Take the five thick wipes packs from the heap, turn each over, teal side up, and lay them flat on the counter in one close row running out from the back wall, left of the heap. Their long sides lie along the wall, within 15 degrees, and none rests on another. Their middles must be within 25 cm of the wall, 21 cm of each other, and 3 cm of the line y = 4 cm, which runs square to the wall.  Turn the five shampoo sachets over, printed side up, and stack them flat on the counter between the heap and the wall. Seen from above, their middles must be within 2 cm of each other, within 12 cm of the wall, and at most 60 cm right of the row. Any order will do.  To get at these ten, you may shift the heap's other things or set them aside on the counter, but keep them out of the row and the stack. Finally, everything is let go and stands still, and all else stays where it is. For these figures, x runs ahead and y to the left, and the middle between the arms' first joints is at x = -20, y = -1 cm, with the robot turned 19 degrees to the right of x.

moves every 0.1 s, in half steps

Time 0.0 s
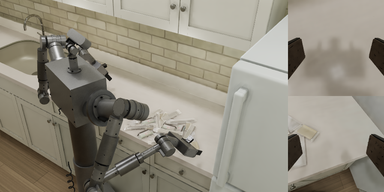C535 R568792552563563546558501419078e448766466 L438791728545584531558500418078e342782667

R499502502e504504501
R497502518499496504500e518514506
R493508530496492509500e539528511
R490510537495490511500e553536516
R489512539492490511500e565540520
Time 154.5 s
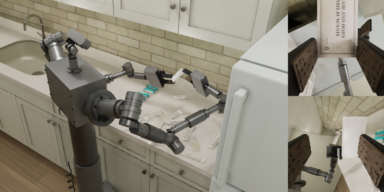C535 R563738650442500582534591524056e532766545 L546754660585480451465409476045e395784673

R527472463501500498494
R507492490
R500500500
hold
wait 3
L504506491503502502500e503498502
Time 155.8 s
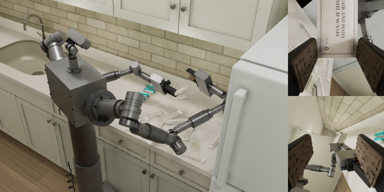C535 R566735647443499582535590525051e535765543 L550774645573516434476415453045e406778685

L519634504572522537500e577448571
L518634560578512539500e577438571
L520616616579502540500e574430568
L521584661579492535500e571424562
L523542690576484528500e562424555
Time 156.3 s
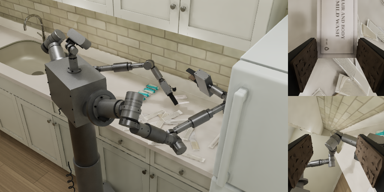C535 R566735647443499582535590525051e535765543 L555805671553578466499461408045e424762701

L518506696568478522500e553428546
L515478677558476515500e541436535
L511468639545480510500e530452524
L506474584526488504500e518470513
L502488531509496501500e505490506
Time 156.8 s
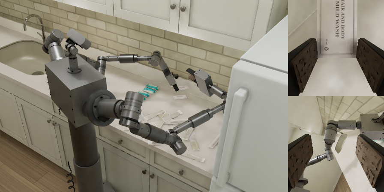C535 R566735647443499582535590525051e535765543 L558800707547588509517500402045e433749708

L501498506
hold
hold
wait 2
L500532500e495510494
L500592500e488526482
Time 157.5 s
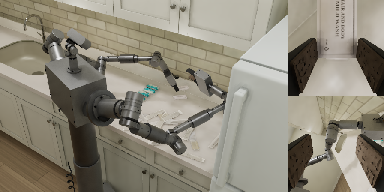C535 R566735647443499582535590525051e535765543 L558805707547588509518500402045e433750708

L498608499e488528479
L495560496e493516490
L497516500
hold
hold
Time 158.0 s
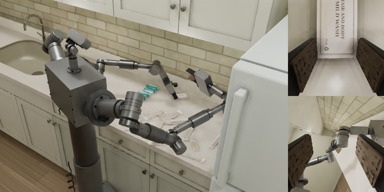C535 R566735647443499582535590525051e535765543 L557817707545589508518500402046e431753705

hold
L500504500
L500508500
L500510500
L500508500
L500504500500500500514
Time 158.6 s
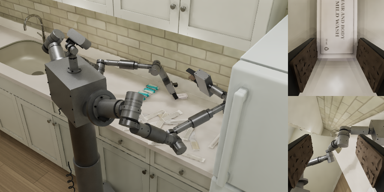C535 R566735647443499582535590525051e535765543 L557818707546588509518500402049e431753705

L500500500500500500509
hold
hold
hold
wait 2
L500480500
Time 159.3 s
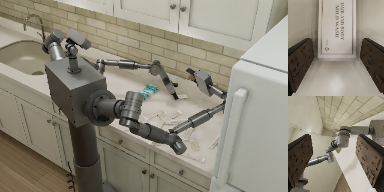C535 R566735647443499582535590525051e535765543 L557818707546589509518500402055e432753705

L500460500
L499448502
L502440501
L502466501
L502490501
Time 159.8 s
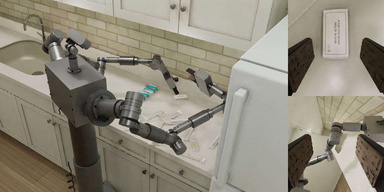C535 R566735647443499582535590525051e535765543 L558806706546588509517501401055e433751707

hold
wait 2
R494506501496500499500e497502498
R480524500487498501500e495506496
R463546500477494498500e491508496
R448570497464492496500e489512495
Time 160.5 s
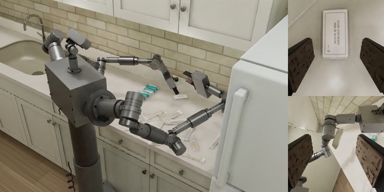C535 R561742647441511580535593513051e533766542 L558806706546588509517501401055e433751707

R437588491452494495500e484514491
R431604482446494493500e481518489
R430616471440498491500e481520486
R433622459432504488500e477522484
R439622448429508486500e476520485
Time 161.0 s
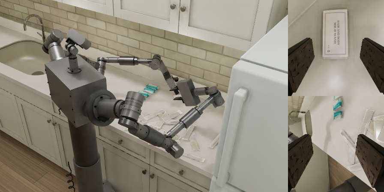C535 R543771639442556560541583462051e528771539 L558806706546588509517501401055e433751707

R446616438430514484500e476520485
R456608428432520481500e474522481
R465594423435526477500e474522481
R473578421442530475500e473520483
R481562424448532472500e474518481
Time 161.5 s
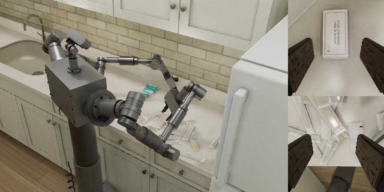C535 R533796620467591525537537415051e522776535 L558806706546588509517501401055e433751707

R487548426455534470500e476518482
R488534432464534471500e476516482
R489524440472532474500e478514482
R492514450478530476500e483512485
R495506459485524479500e485508489
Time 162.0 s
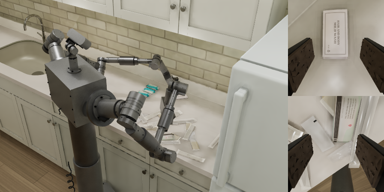C535 R531803604494600503513504401051e517779531 L558806706546588509517501401055e433751707

R496504472491516486500e489506492
R497502483494510491500e494504495
R499500494e498502499
hold
hold
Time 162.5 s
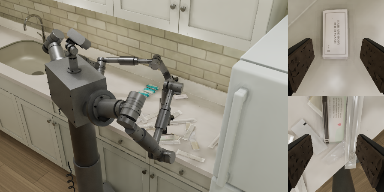C535 R530803601500600500507500400051e515780530 L558806706546588509517501401055e433751707

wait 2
R498522513e494502501
R493564537500498500500e484506501
R491572543e482506502
R492538521e490502503
R496508505
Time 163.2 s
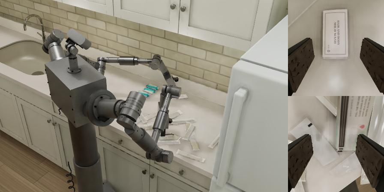C535 R529814607500600500508500400051e513781530 L558806706546588509517501401055e433751707

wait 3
R500504500
R500508500
R500508500
R500506500
R500508500
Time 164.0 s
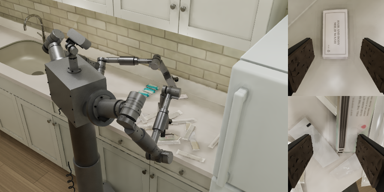C535 R528815607500600500508500400051e512781529 L558806706546588509517501401055e433751707

R500508500
R500508500
R500508500
R500508500
R500508500
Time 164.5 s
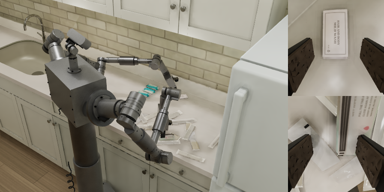C535 R528817607500600500508500400051e512782529 L558806706546588509517501401055e433751707

R500508500
R500500500
R500500500
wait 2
R500502510
R503502520
R502500514
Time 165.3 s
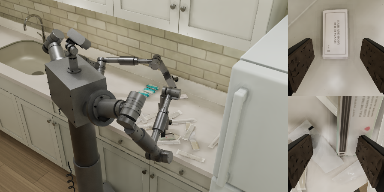C535 R529818609500600500508500400051e512781530 L558806706546588509517501401055e433751707

R501500516
R503502520
R503500517
R501494508
R500490503
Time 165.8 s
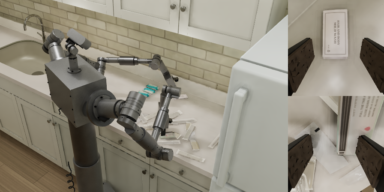C535 R529817612500600500508500400051e513781532 L558806706546588509517501401055e433751707

R502480477
R504470451
R504482464
R503496490
hold
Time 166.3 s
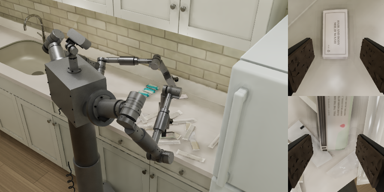C535 R530813606500600499508499400051e513781529 L558806706546588509517501401055e433751707

hold
R504504501e500500500
R512512501e502500497
R513514502500502500500e502500497
R507508500e501500498
hold
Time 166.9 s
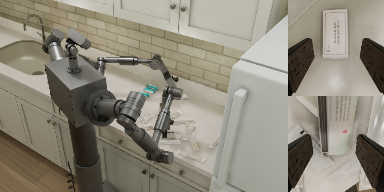C535 R531815606500600500508500400051e513781529 L558806706546588509517501401055e433751707

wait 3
R498504499
R500508497
R501508498
R501508498
R498506499
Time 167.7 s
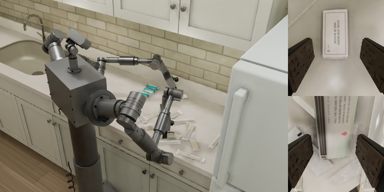C535 R531817606499600500507500400051e513782528 L558806706546588509517501401055e433751707

R498508499
R500508500
R500508500
R500508500
R501506498
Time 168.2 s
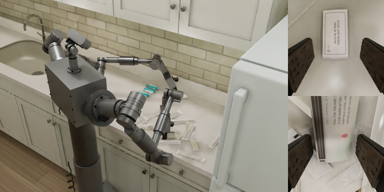C535 R531819606499600500507500400051e513782527 L558806706546588509517501401055e433751707

R500504500500500500495
R500502500500500500495
R500500500500500500493
R500500500500500500493
R500500500500500500493
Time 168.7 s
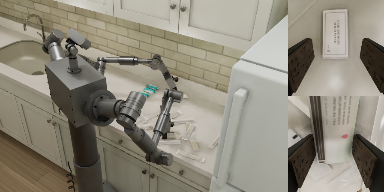C535 R531819606499600500507500400042e512782527 L558806706546588509517501401055e433751707

R500500500500500500493
R500500500500500500493
R500500500500500500495
R500500500500500500495
R500500500500500500506
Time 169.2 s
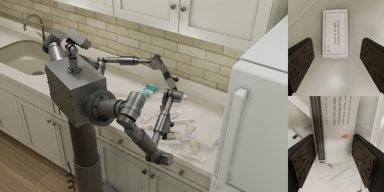C535 R531819606499600500507500400041e512782527 L558806706546588509517501401055e433751707

hold
hold
hold
R500488500 L500500500500500500508
R500476500 L500500500500500500508
R500482500
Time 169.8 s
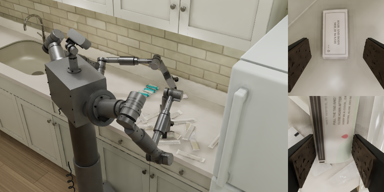C535 R531817606500600500508500400041e513782528 L558806706546588509517501401062e433751707

R500482500
R500476500
R500472500
R500472500
R503476512507496500500 L495492496495502496500
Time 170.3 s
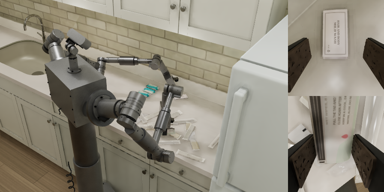C535 R531811606499600500508500400041e514781530 L558806706547588508517500401062e432751708

R505480524516492502500 L490484493489504495500
R509476536525488503500 L483476493481506492500
R511470543530486502500 L480468490475506490500
R512468545532484503500 L477468494475506490500
R512468545532484503500 L479468492475508490500
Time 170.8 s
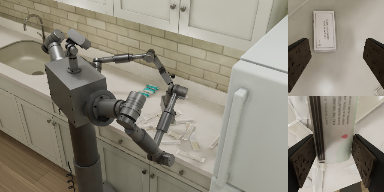C535 R534803617495597525520525405041e515781527 L553799703553584488510480403062e424756713

R512466545532484503500 L477468491475508490500
R509466546532484503500 L478466489475506490500
R509466546534484505500 L480468490474506488500
R509466546535484503500 L479468488474508488500
R509468546532484503500 L478466489475508490500
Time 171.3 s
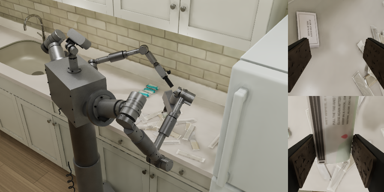C535 R536794630487584552533553422041e513782524 L548790700560572466500457410062e416760716

R509466546532484503500 L479466488475506490500
R509466546532484503500 L479466488475506490500
R506466546532484503500 L479466488475508490500
R506466546532484503500 L481466486475508490500
R506466546534484505500 L481466486474508488500
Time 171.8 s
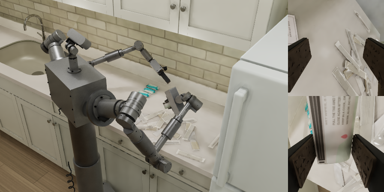C535 R539785642475565572542574448041e513782524 L543781696563556447489439422062e410764716

R503464547534484505500 L482466484474506488500
R503464547532484503500 L483466485475506490500
R503464547532484503500 L483466483475508490500
R502464548534484505500 L483464483475508490500
R498464548534484505500 L484464481475508490500
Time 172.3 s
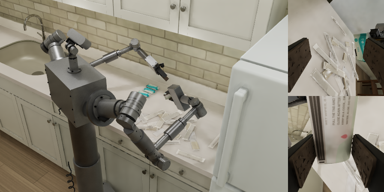C535 R539777654461540583546587480041e512781529 L538770692564535432476424439062e408767713

R498462548531484505500 L487466481475508490500
R496462546531482505500 L491466479474508488500
R496460546534482505500 L491464479474508488500
R492462546534484505500 L495464476475506490500
R487462545534484505500 L500464476475506490500
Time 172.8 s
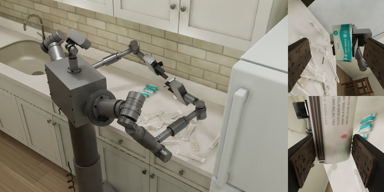C535 R538767666448512584543589514041e515777540 L536762686561512422465415460062e408769709

R485466538529486504500 L505468479478508489500
R482470532525488503500 L507472483481506492500
R481472530513492502500 L514474478491504496500
R479474529 L520476472
R481478526 L519478474
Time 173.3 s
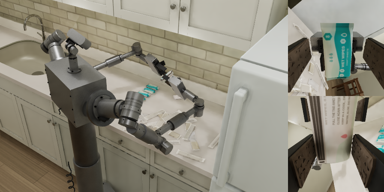C535 R534760674441499581540587530041e516772548 L539755681558501419460413470062e413769706

R485484521 L515482479
R492490511 L508492489500500500495
R496496502 L502498497500500500495
L500500500500500500493
L500500500500500500493
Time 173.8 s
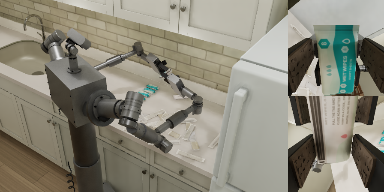C535 R532758676441499581540587530041e515772550 L540753678558501419459414470054e414769705

L500500500500500500493
L500500500500500500493
L500500500500500500493
L500500500500500500493
L500500500500500500493
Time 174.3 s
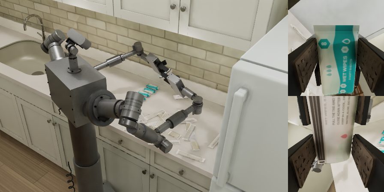C535 R532758676441499581540587530041e515772550 L540753678558501419459414470042e414769705

L500500500500500500493
L500500500500500500493
L500500500500500500493
L500500500500500500495
L500500500500500500506
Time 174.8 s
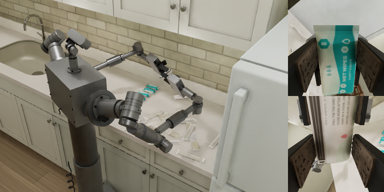C535 R532758676441499581540587530041e515772550 L540753678558501419459414470041e414769705

hold
hold
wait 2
R500500500500500500514
R502500501500500500510
hold
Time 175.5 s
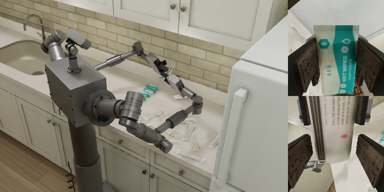C535 R532758676441499581540587530052e515772549 L540753678558501419459414470041e414769705

hold
hold
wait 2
R518482476
R535462451
R542458442498500499495
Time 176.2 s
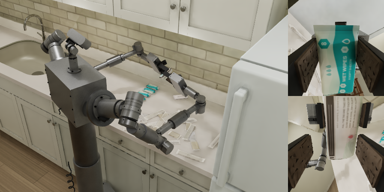C535 R536753671441500581540587530050e517772548 L540752678558500418459414471041e414768705

R544458443500500500495
R525476466501500498493
R507494490500500500494
hold
hold
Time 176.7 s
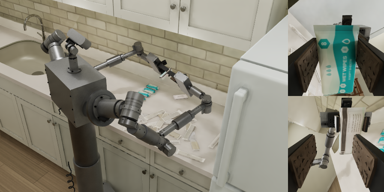C535 R541748665442499581540587530042e520772545 L540752678558500418459414471041e414768705

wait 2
L494508491506502502500e497500500
L480530470524510505500e496496509
L456564451545522510500e496490522
L434598447564530514500e495484531
L414624458579534520500e494480535
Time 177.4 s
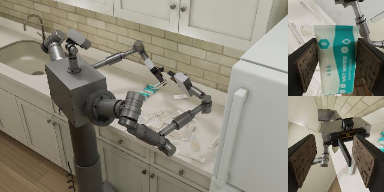C535 R541748665442499581540587530042e520772545 L530770668542537417459426447041e413766710

L397642482591536524500e492478539
L387644517596536525500e492476539
L383632549594532526500e492476539
L390608571590528523500e491476536
L403580580580526519500e491478530
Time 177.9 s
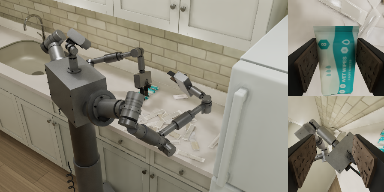C535 R541748665442499581540587530042e520772545 L501802678508595469449477417041e412760719

L420554576568520515500e492482524
L441532561552514510500e494486518
L466516537531508505500e495492511
L488504513510502503500e496498505
hold
